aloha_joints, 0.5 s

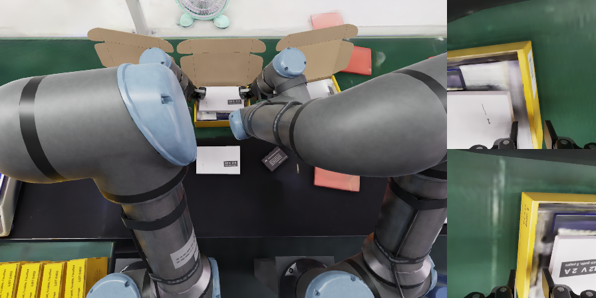R joints -69 -123 -116 -14 97 197, 605 -98 67, 24 22 -95, -10 98 20, 30. L joints -82 -122 -116 -21 75 -168, 605 105 66, 23 -22 -95, 12 97 -20, 30. Camera 105 10 903, 35 -1 -94, -1 -100 1
[-1.425, -2.121, -2.024, -0.358, 1.317, -2.933, 0.34, -1.205, -2.149, -2.022, -0.236, 1.685, 3.442, 0.34]

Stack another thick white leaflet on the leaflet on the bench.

[-1.422, -2.049, -2.060, -0.395, 1.310, -2.928, 0.34, -1.191, -2.076, -2.061, -0.265, 1.685, 3.453, 0.34]
